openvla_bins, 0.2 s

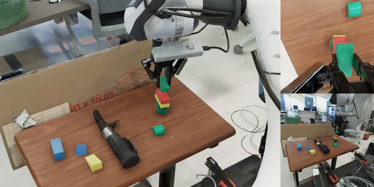R 70 -34 1197, 0 78 62, -96 17 -22, 27. Camera 839, 0 -78 -62

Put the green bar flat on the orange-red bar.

129 128 129 128 129 128 0
